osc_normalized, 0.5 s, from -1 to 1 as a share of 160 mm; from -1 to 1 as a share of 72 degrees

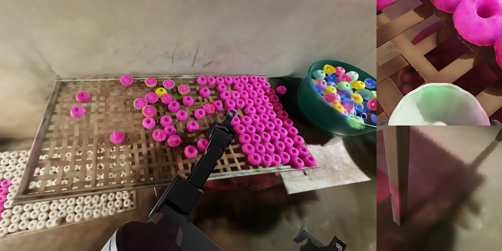R 515 -286 -17, 85 -12 -51, -4 -98 18, 99. L 642 247 37, 70 12 -70, 17 -99 0, 62. Base. Camera 196 217 681, 48 22 -85, 59 -79 13

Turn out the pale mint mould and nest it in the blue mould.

[0.000, 0.000, 0.000, 0.000, 0.000, 0.000, -0.99, -0.021, 0.008, -0.074, -0.001, 0.015, 0.005, -0.61, 0.000, 0.000, 0.000]
